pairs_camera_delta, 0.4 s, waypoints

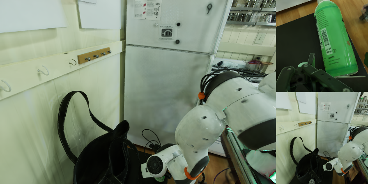R 141 487 840, 20 53 82, 81 38 -45, 88. Camera 879, 7 -89 -45

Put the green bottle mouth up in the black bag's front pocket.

position x=+25 y=-27 z=+12 rotation rx=-10.8 ry=+19.4 rz=+23.4 grip=-1
